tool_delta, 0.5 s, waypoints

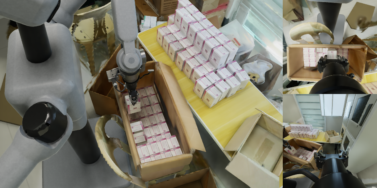R 87 850 126, 67 58 47, 58 -2 -81, 88. L -42 1023 589, 0 100 0, -29 0 96, 49. Camera 1131, 0 86 52, 100 0 0

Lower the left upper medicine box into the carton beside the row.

L500502626500500500490
